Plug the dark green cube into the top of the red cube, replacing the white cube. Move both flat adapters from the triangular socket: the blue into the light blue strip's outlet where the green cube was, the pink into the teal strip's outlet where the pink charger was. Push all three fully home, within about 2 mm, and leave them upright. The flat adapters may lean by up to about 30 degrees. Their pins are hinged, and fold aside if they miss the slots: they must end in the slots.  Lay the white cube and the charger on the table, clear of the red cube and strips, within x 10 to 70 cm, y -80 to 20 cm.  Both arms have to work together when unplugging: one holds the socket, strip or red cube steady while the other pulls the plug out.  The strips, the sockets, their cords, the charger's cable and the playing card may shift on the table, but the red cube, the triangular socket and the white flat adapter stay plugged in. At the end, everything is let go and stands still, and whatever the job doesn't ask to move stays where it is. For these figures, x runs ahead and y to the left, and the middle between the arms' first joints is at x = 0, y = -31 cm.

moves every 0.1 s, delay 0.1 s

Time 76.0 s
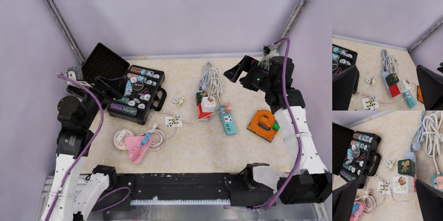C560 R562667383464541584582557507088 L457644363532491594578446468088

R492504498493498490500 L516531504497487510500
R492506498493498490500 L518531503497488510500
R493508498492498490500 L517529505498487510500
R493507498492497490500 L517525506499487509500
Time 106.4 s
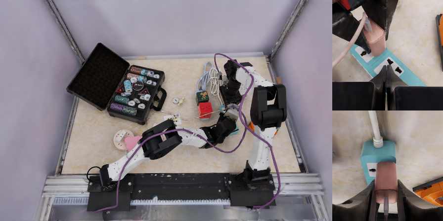C560 R574736384500600500598500518028 L573737374551527582585501447000

R500471500 L480555489492502517500
R500469501 L479555489492502518500
R499467501 L479556489492502518500
R498465501 L479556488492502518500
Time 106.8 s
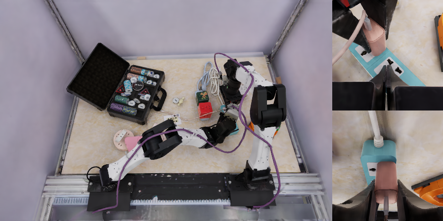C560 R574735384501600499598499518028 L574737374551526582585501447000

R498464501 L478558488492502519500
R498468500 L478556489492502518500
R498475497 L478555489492501518500
R498479497 L478555489492501518500
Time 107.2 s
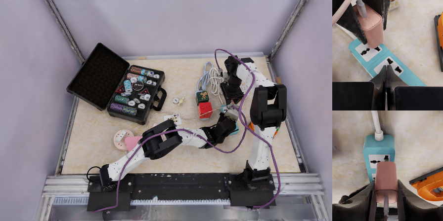C560 R574731385501600499598499518028 L574737374552526581584501446000

R498480499 L478555488492502518500
R497480500503500502490 L478555489492502518500
R497480501503500502490 L478555489492502518500
R497481502503500502490 L478555489492501518500
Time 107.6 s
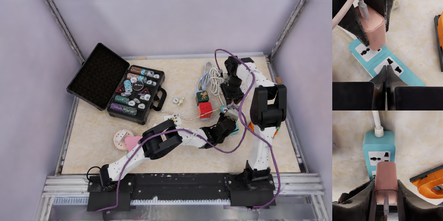C560 R574730384502600497598499518028 L574737374552526581584501446000

R498484502503500501490 L478555488492501518500
R498490501 L478555488492502518500
R498497499 L478555489492502518500
R498502499 L477555489492501518500
